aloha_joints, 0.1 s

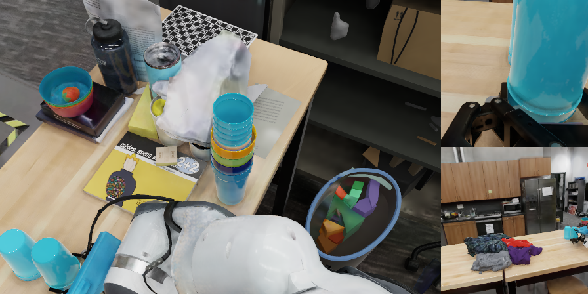R joints -82 43 44 -120 123 152 4, 328 568 22, -2 91 -42, 100 2 -1, 74. Camera 145 159 910, 54 20 -82, 35 -94 0
[-1.435, 0.752, 0.776, -2.088, 2.141, 2.657, 0.074, 0.84]

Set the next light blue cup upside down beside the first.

[-1.411, 0.789, 0.760, -2.052, 2.119, 2.661, 0.072, 0.60]
